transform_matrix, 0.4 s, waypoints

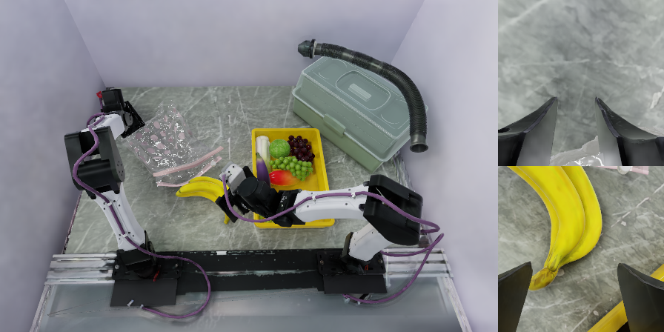R 192 50 89, 57 63 -53, 77 -63 9, 87. L 490 412 54, 64 19 -74, 51 -83 23, 40. Camera -206 22 942, 51 -2 -86, -2 -100 1
right matrix: 0.281 0.774 0.568 0.192 0.463 -0.627 0.626 0.050 0.841 0.087 -0.534 0.089; gripper: 0.087
left matrix: 0.572 0.510 0.642 0.490 0.523 -0.830 0.193 0.412 0.632 0.225 -0.742 0.054; gripper: 0.040

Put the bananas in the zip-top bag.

right matrix: 0.201 0.754 0.625 0.194 0.327 -0.653 0.683 0.061 0.923 0.067 -0.378 0.107; gripper: 0.088
left matrix: 0.572 0.510 0.642 0.490 0.523 -0.830 0.193 0.412 0.632 0.226 -0.742 0.054
